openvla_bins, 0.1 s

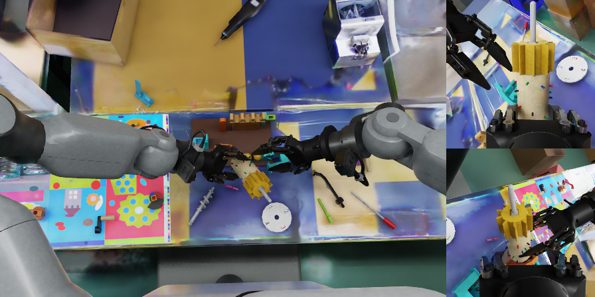R 98 31 938, -71 21 67, -65 -56 -51, 70. L 53 50 1000, 71 14 69, -44 85 29, 50. Camera 1135, 0 -26 -96

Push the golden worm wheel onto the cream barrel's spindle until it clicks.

128 130 129 130 128 127 201 128 128 128 128 128 128 25
